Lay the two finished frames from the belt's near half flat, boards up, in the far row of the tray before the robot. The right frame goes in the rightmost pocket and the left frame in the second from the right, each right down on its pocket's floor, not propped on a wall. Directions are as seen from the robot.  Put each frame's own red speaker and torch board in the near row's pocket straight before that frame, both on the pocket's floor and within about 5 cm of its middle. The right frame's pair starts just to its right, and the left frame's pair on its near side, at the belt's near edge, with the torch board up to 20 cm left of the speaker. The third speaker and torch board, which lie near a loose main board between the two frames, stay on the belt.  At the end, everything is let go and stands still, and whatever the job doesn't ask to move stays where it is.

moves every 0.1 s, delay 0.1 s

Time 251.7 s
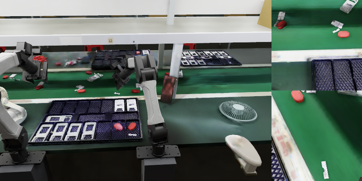C528 R472652540437569536544493590041 L363621487497568573600500505073

R507507519
R506507515500500501500
R506508513499500500500
R506509512
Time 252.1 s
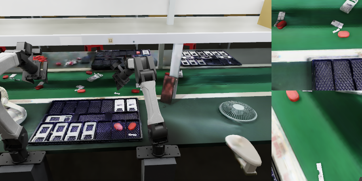C528 R471655543437570535544494590041 L363621487497568573600500505073

R507511512499500500500
R507511511
R507508511
R507505510
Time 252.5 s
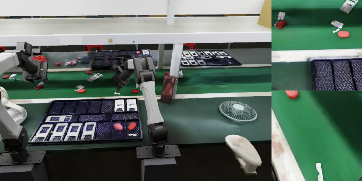C528 R471657543438570534544495590041 L363621487497568573600500505073

R507502510
R507501510
R507501510
R507501510
R506502508
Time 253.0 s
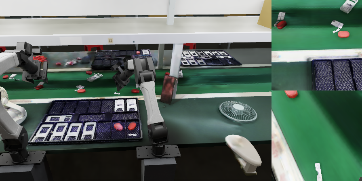C528 R472657545437570535544495590041 L363621487497568573600500505073

R503503504
R500502501
hold
hold
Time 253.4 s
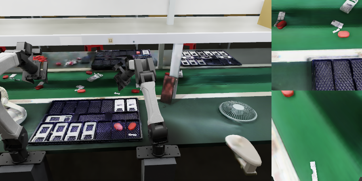C528 R474658546437570535544495590041 L363621487497568573600500505073

hold
hold
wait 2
R492500502
R485501504499499500500
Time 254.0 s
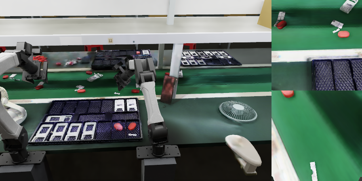C528 R473658546437570535544495590041 L363621487497568573600500505073

R480504507
R476507506498500500500
R479508502
R486511499497501499500
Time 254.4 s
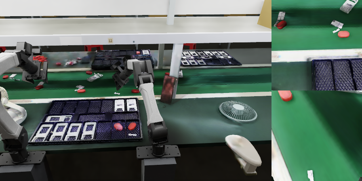C528 R468659549436569533542496590041 L363621487497568573600500505073

R493513498497502498500
R497513499497502498500
R497513499497502498500
R497509499498502498500
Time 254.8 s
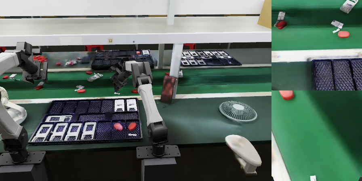C528 R467663549437571531542498591041 L363621487497568573600500505073

R497508498498502498500
R497508498498502498500
R497510498498501498500
R497511497498501498500
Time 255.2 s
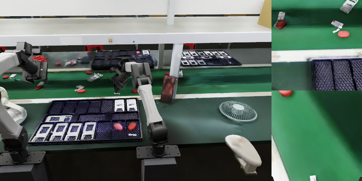C528 R467665549437572530543499590041 L363621487497568573600500505073

R497508497
R497505497
R497504498
R497504498
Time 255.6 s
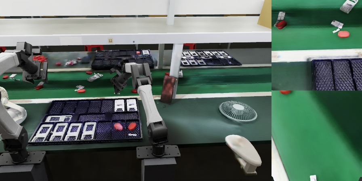C528 R467666549437572530543500590041 L363621487497568573600500505073

R497503498
R497503498
R497503498
R498503498
R500503499
R501502499
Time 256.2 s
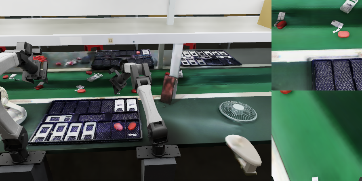C528 R466666549438573530543499590041 L363621487497568573600500505073

R501502500
R501502499
hold
hold
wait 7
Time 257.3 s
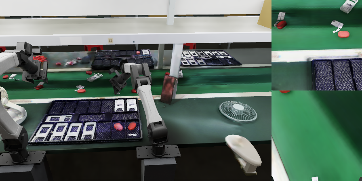C528 R466667548439573530544499590041 L363621487497568573600500505073

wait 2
R500502499
R500503500
R500503499499500500460
R500503499499500500460
R500503498499500501475
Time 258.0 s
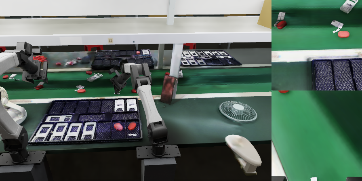C528 R466667549439573531544499590008 L363621487497568573600500505073

R500503498499500501493
R500503497498500500493
R500503498498500500493
R500502498
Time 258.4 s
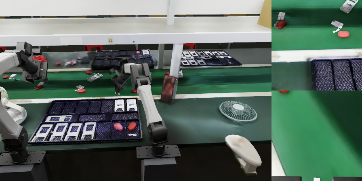C528 R466667549439573531544499590008 L363621487497568573600500505073

R500502498
R500502498
R500502498
R500502498
R500502499
R500502499
hold
R499502501
R500502501
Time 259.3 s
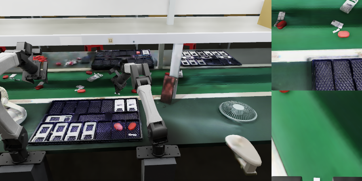C528 R466667548439573530544500590007 L363621487497568573600500505073

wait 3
R499493501502500501493
R499486502504500501493
R499472503506500502493
R499459504508500503493
R499449494510499503493
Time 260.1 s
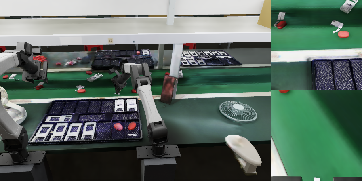C528 R466667548439573530544500590007 L363621487497568573600500505073

R500440484512499503493
R501439472511499503493
R500440467511499503493
R498448474510499503493
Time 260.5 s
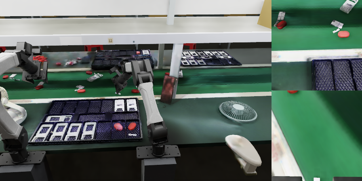C528 R468661540438572532544499590007 L363621487497568573600500505073

R498458472508499502493
R500466467507500501493
R501469464506500501493
R501467464508500501493
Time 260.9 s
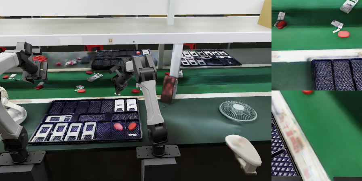C528 R469659528437572530544501590007 L363621487497568573600500505073

R501465464509500501493
R503467461508500500493
R503469461508501500493
R504471461508501500493
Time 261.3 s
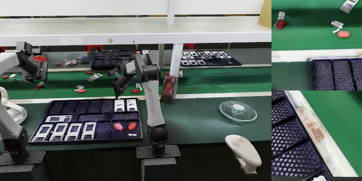C528 R470657512437572529543501590007 L363621487497568573600500505073

R505473461508501500493
R505474461508501500493
R505475462507501500493
R505476461507501501493
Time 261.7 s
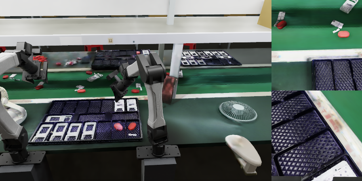C528 R471655499438573528542502591007 L363621487497568573600500505073

R505478462507501501493
R505480461507501501493
R505481461507502500493
R505482461507502500493
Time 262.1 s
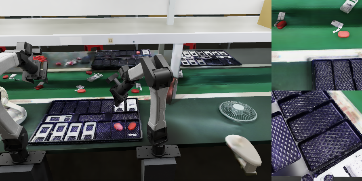C528 R472654484438574526542502591007 L363621487497568573600500505073

R506483461507502501493
R508485461506502501493
R507487475505502501493
R506488475505502501493
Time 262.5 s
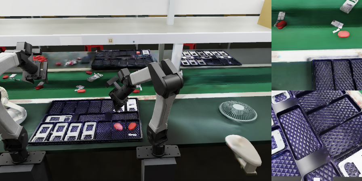C528 R474652471438574526541502591007 L363621487497568573600500505073

R506490470505502500493
R507490460505502500493
R506489475506502501493
R507492476506503502493
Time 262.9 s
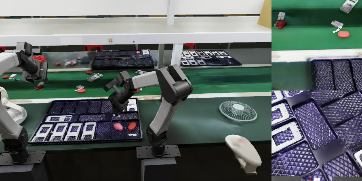C528 R474651459438575525540503592007 L363621487497568573600500505073

R508496471505503501493
R508498461504503501493
R506495477505503502493
R506502481505504502493
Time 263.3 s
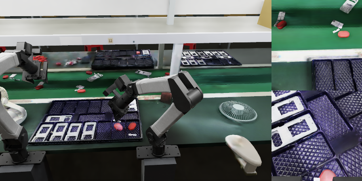C528 R476652448438575523539503592007 L363621487497568573600500505073

R506510481505504501493
R506514477504503502493
R504513489505504503493
R502512499505505504493
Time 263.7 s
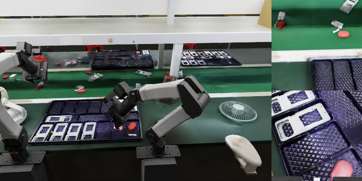C528 R477658440440576523540504592007 L363621487497568573600500505073

R501511503505504503493
R502510503505503503493
R501507503505502502493
R501506503505501502493
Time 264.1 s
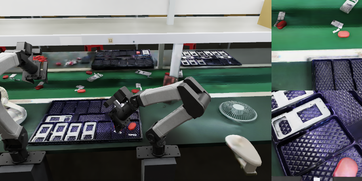C528 R477662439440576525542504591007 L363621487497568573600500505073

R500505504505501502493
R501505504505501503493
R501506503505500502493
R501504503505500502493
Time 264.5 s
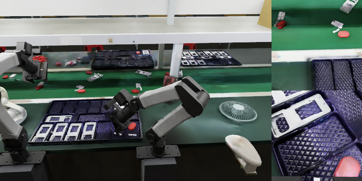C528 R478666439440576525542503591007 L363621487497568573600500505073

R500501504505500502493
R500498504505500503493
R500497504505500503493
R500496504505500503493
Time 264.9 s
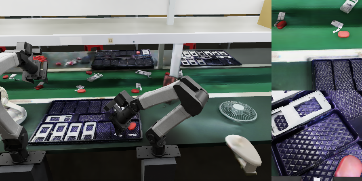C528 R478666439441577525542503591007 L363621487497568573600500505073

R500496504505500503493
R499495504505500503493
R499496503504500502493
R500498502
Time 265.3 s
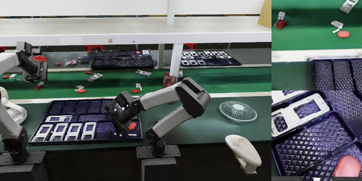C528 R477666440439574528543502590007 L363621487497568573600500505073

hold
hold
hold
hold
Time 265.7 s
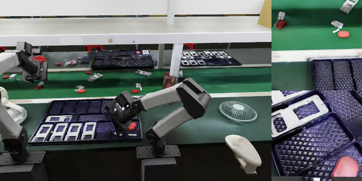C528 R478666440439574528542500591007 L363621487497568573600500505073

R500500499500500500520
R500500499500500500520
R500500500500500500517
hold
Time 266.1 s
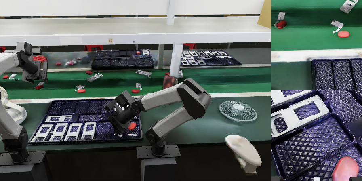C528 R478665440439574528542500591027 L363621487497568573600500505073

hold
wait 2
R500493500
R500485500
R499471501500501500500
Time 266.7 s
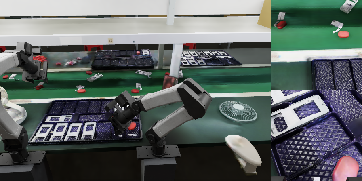C528 R479666439441576527542501591026 L363621487497568573600500505073

R494455505501502503500
R492444509502509503500
R496443510501516501500
R501451510499521499500
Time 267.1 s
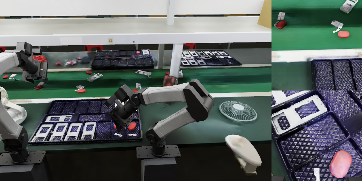C528 R481655438446579528546500589026 L363621487497568573600500505073

R503457512498525499500
R505465512497526499524
R505468511497527499524
R505469510497527499535
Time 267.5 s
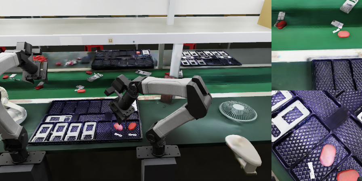C528 R484645440459584536565499576053 L363621487497568573600500505073

R505469510496527499521
R504470510496526500511
R504471511497526501500
R501478510499519502500
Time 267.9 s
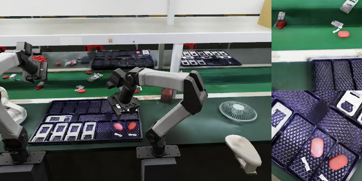C528 R487638441474588539581498559073 L363621487497568573600500505073

R498484509500513503500
R497489506501508503500
R497490505501505503500
R497490505501504503500
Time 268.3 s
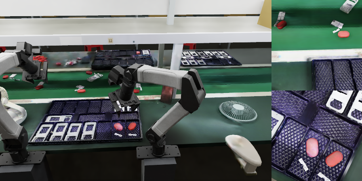C528 R487637442477588541586499552073 L363621487497568573600500505073

R497490505501503503500
R497491504500503502500
R498495502
R499498501
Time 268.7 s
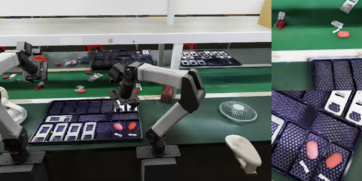C528 R486634443476587542587500549073 L363621487497568573600500505073

hold
hold
hold
hold
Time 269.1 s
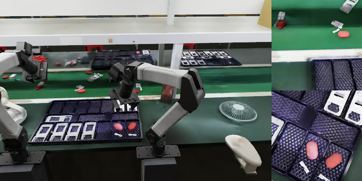C528 R487634443476587542587500549073 L363621487497568573600500505073

hold
hold
hold
hold
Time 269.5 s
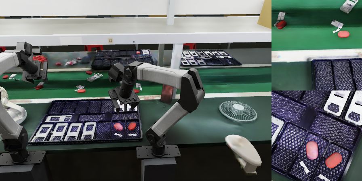C528 R487634443476587542587500549073 L363621487497568573600500505073

hold
hold
hold
hold
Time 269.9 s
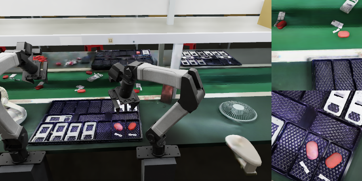C528 R487634443476587542587500549073 L363621487497568573600500505073

hold
hold
hold
hold
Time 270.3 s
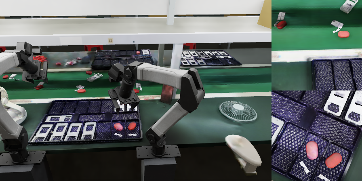C528 R487634443476587542587500549073 L363621487497568573600500505073

done
